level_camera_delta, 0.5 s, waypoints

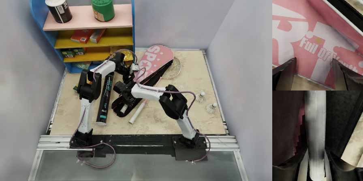R -60 928 417, 1 95 31, 86 15 -49, 25. L -20 907 595, 78 63 -3, -1 -3 -100, 60. Camera 954, 0 87 49, 100 0 0

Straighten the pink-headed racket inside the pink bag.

R501499495499499499475 L505508496499500503501
